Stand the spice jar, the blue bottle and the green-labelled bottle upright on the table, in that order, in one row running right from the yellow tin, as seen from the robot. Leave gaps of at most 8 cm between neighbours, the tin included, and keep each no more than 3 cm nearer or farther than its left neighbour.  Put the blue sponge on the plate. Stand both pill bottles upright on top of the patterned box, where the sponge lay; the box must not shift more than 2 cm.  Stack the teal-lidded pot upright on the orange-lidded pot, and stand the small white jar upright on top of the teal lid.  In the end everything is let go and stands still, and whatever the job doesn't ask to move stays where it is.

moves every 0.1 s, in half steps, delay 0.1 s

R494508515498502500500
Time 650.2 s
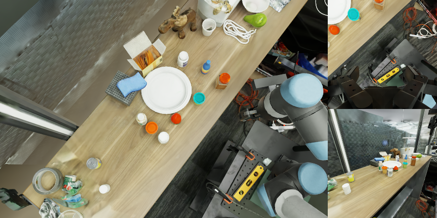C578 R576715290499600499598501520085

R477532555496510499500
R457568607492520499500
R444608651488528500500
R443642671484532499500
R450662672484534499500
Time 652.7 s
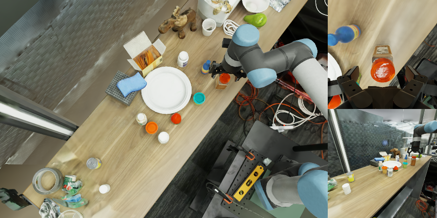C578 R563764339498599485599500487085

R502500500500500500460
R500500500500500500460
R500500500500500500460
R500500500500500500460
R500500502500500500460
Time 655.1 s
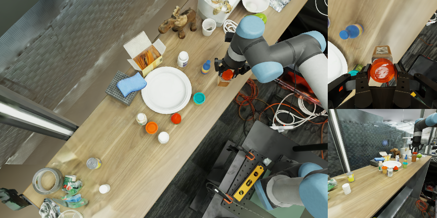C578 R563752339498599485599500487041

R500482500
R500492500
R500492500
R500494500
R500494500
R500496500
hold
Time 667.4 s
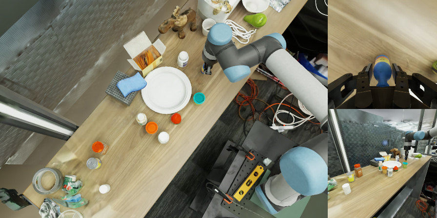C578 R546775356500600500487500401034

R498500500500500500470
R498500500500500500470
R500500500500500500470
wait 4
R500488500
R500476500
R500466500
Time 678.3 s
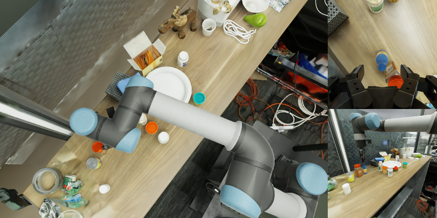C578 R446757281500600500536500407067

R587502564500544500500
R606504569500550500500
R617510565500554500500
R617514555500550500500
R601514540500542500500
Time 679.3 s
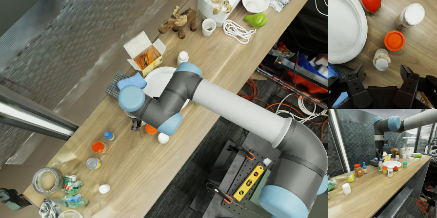C578 R477759298500600500487500401067

R502504502
R502504502
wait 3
R500530502
R500582502
R500602500
R500568498
R500522498
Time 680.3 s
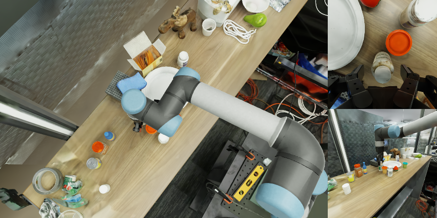C578 R477771298500600500487500401067

R500504500
R500504500
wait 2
R500502500500500500460
R500502500500500500460
R500502500500500500460
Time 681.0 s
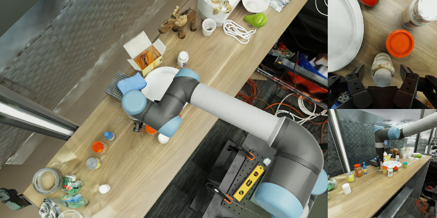C578 R477773298500600500487500401058

R500500498500500500460
R500500498500500500460
R500500500500500500460
R500500500500500500460
hold
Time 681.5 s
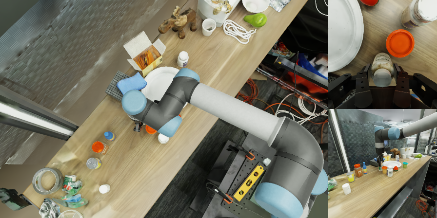C578 R477773298500600500487500401040

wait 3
R500488500
R500476500
R500466500
R498462500
R498472500
R498482500
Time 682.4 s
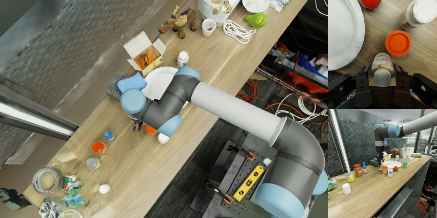C578 R477769298500600500487500401040

R500490500
R500490500
R500490500
R498494500
R498496500
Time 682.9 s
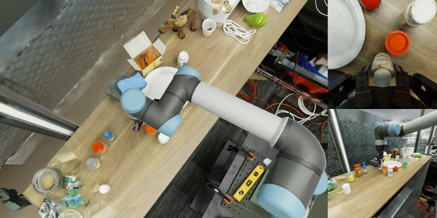C578 R477767298500600500487500401040

hold
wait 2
R488498500500494500490
R460498496500478500490
R423500488500454500490
R398508478498438498490
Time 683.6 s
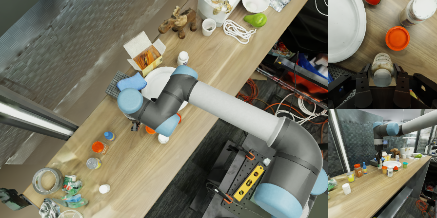C578 R473766297499600500495500400040

R393512473498432498490
R407516471498440498490
R437514478500458500490
R472514487500480500490
R492510497
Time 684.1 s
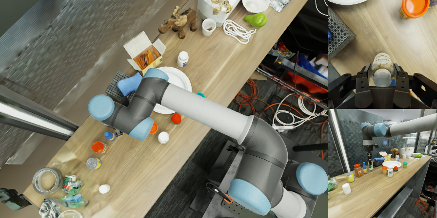C578 R454767292500600500537500407040

R500510500
R500506500
R500508500
R500506500
R500506500
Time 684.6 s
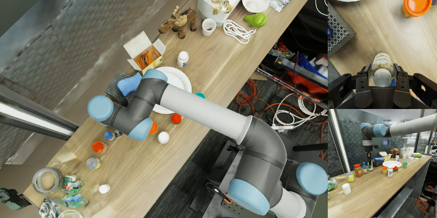C578 R453768292500600500538500407040

hold
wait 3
R500514500
R500524500
R500524500
R500516500
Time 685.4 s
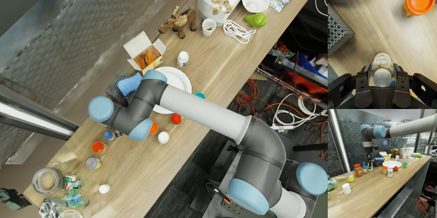C578 R453770292500600500538500408040

R500510500
R500506500500500500540
R500504500500500500540
R500502500500500500540
R500502500500500500538
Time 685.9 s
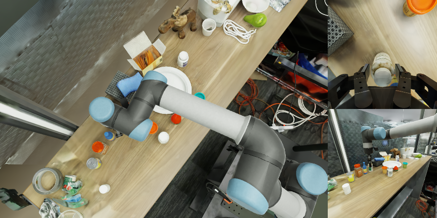C578 R453772292500600500538500408053

R500500500500500500525
R500500500500500500513
hold
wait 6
R500488500
R500476500
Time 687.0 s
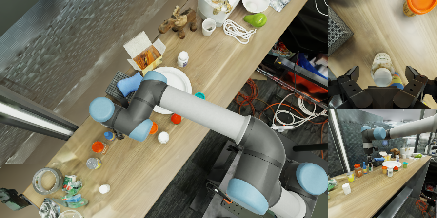C578 R453772292500600500538500408085

R500466500
R500462500
R500460500
R498456500
R498456500
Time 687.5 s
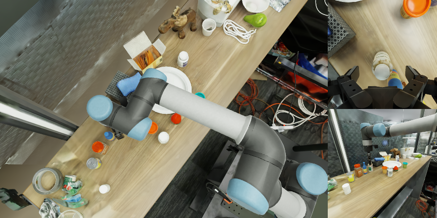C578 R454767292501600500538499408085

R498456500
R500470500
R500480500
R500488500
R500488500
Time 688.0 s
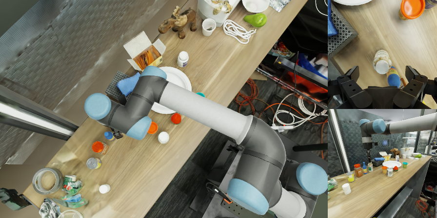C578 R453762292501600500538500408085

R500488500
R500488500
R500492500
R500494500
hold
hold
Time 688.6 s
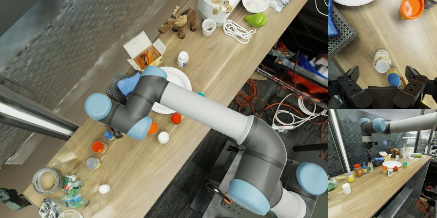C578 R453761292500600500538500408085

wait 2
R504502525
R520506588500496500500
R543510663500490500500
R565516707500486500500
R572520700498486500500
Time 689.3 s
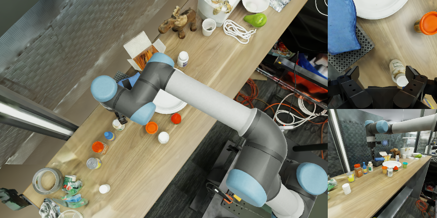C578 R458761310500600500541501409085

R556518643498490498500
R530514569
R507510517
R500510502
R500510502
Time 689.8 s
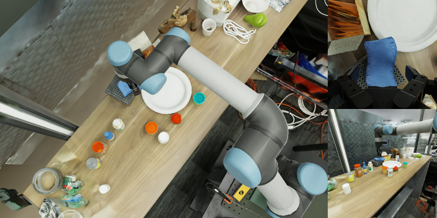C578 R467762333500600500547500411085

R500510502
R500510500
R500508500
R502506500
R502504500
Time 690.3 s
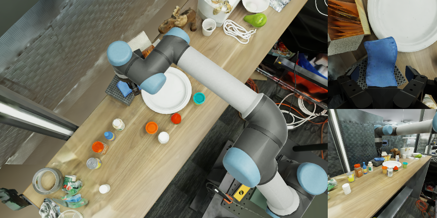C578 R467763333500600500547500411085

hold
hold
hold
R500514502
R499542504
R499554504500498500500
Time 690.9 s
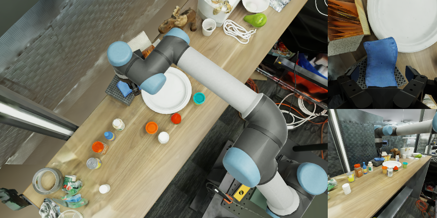C578 R467765333500600500547500411085

R500538502
R500512500
hold
hold
hold
R500500500500500500460
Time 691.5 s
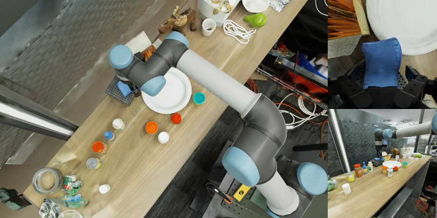C578 R467770334500600500547500412085

R500500500500500500460
R500500500500500500460
R500500500500500500460
R500500500500500500460
R500500500500500500460
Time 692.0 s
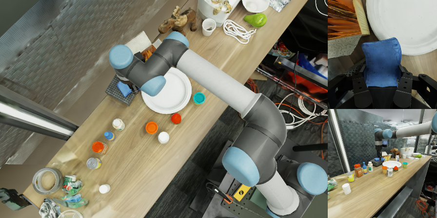C578 R467770334500600500547500412052

R500500500500500500460
R500500500500500500460
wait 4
R500490500
R498478500
R498466498
R498464498
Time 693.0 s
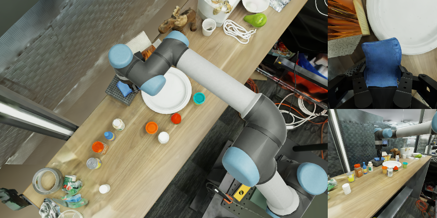C578 R467768333501600500547499412052

R496464497
R496460497
R494458497
R496466497
R496476497
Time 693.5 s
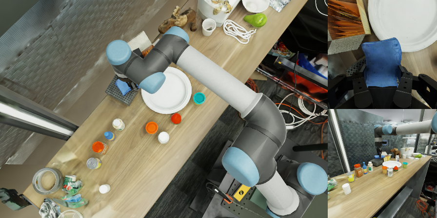C578 R467761333501600499547499412052

R498490498
R498494498
R498494498
R498494498
R498494498
R498494500
R498494500
R500496500
hold
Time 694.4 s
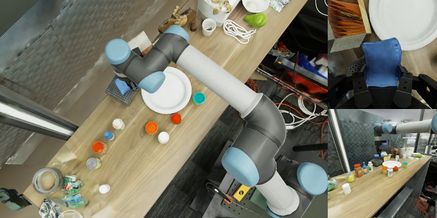C578 R466759333500600500547499412052

hold
hold
hold
R510496502
R534488505
R569480509500496500490
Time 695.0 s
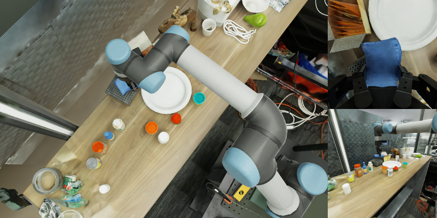C578 R467759333500600500547500412052

R604476508500494500490
R625476504500492500490
R632482497500492500490
R625488489500494500490
R605496486500494500490
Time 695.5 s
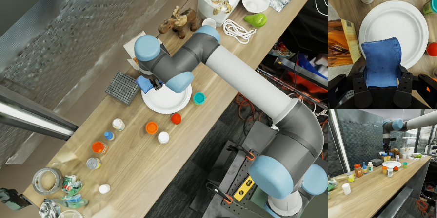C578 R491754333500600500552499414052

R571500489
R533502495
R510502500
hold
hold
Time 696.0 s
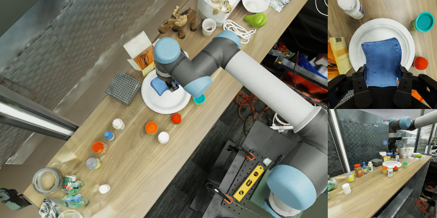C578 R503754331500600500553500415052

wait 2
R497536504
R495616505
R498688502
R505678497
R505598497
R502530498
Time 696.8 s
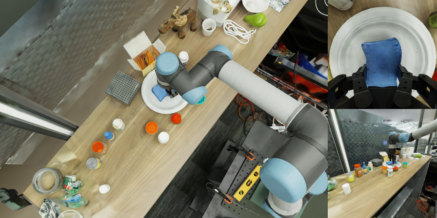C578 R503780332500600500553500415052

R500506500
R500506500
R500504500
R500504500
hold
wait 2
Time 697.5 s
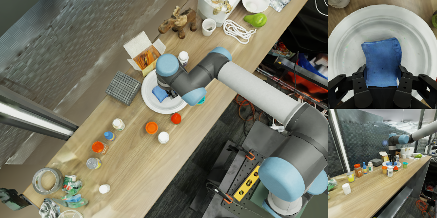C578 R503782332500600500553500415052

hold
R500506500
R500510500
R500510500500500500534
R500504500500500500534
R500502498500500500534
R500502498500500500526
R500502498500500500514
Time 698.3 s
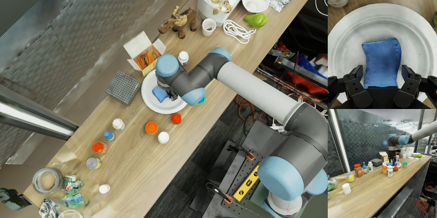C578 R503783332500600500553500415077

hold
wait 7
R500488500
R500476500
R500464502
R500462502
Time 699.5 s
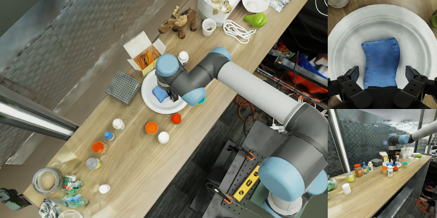C578 R503782331501600499553499415085

R500460502
R500464502
R500476502
R500486502
R500492502
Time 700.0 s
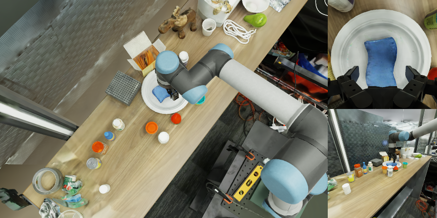C578 R503776331501600499553499415085

R500492502
R500494502
R500494502
R500494502
R500496502
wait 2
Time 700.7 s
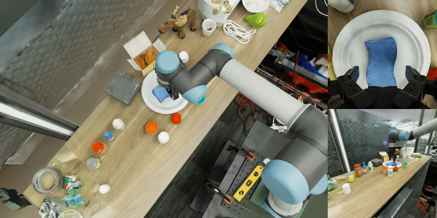C578 R503775331500600500553500415085

hold
R517478547505500497500
R562432644510500487500
R615388723516500478500
R591418664511500481500
R570446606506500487500
R527484537501500494500
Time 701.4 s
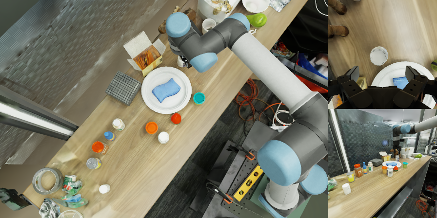C578 R519759361510599508553501415085

R520490529
R500508498
R500508500
R500508500
R498506500
R498504500
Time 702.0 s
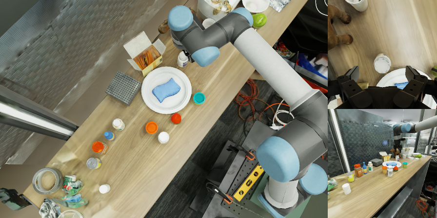C578 R522757366512599508553500415085

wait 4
R500536500
R500602502
R500628498
R500586498
R500526498
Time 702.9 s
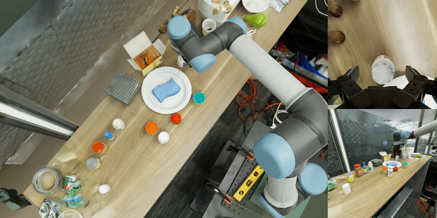C578 R521773366513599508553500415085

hold
hold
hold
R500502500500500500460
R500502500500500500460
R500502500500500500460
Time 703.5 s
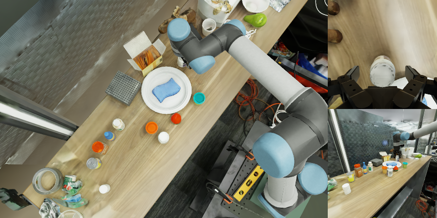C578 R521774366513599508553500415076

R500500498500500500460
R500500498500500500460
R500500500500500500460
R500500500500500500460
R500500500500500500460
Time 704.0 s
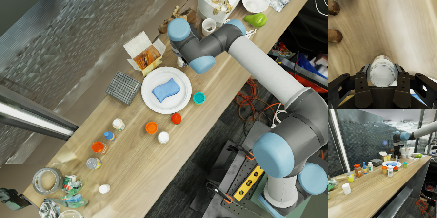C578 R521774366513599508553500415043

R502500498
R502500498
R500500500
R500500500
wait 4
R497464504
R497382508
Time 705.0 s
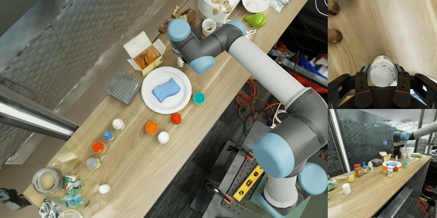C578 R521774366513599508553500415043

R497306504
R503312496
R503392494
R502464498
R500490502
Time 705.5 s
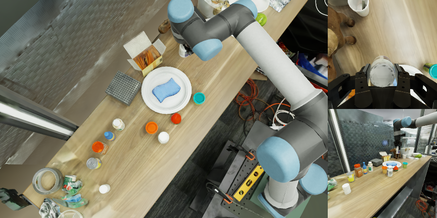C578 R522746365513599507553499415043

R500490502
R500492502
R500492502
R500494502
R500494500
hold
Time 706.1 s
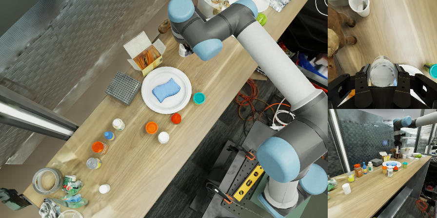C578 R522745365513599508553500415043

hold
hold
hold
R482498497500494500490
R438496484500476500490
R376496464498450500490
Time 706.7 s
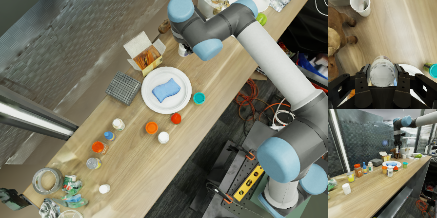C578 R520744365512599509555500417043

R326498436498428500490
R295502411498414500490
R293506388500410500490
R310512381500416498490
R347514389500432498490
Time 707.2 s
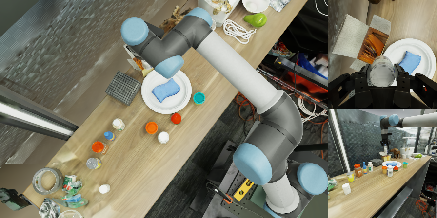C578 R480742348505599514592501461043

R401514422498456498490
R456512461498480500490
R488512488498494500490
R498512498
R498508498
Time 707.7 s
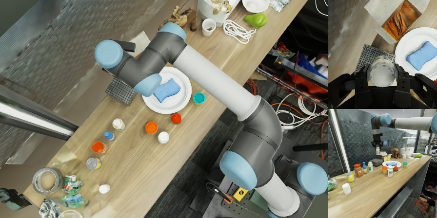C578 R464743336501599515599501486043

R498508498
R498506498
R498506498
R498506500
R500504500
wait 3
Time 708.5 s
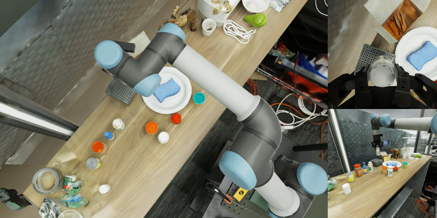C578 R464744335502599514599500486043

hold
R498528502
R497580504
R500602502
R502564500
R502516500
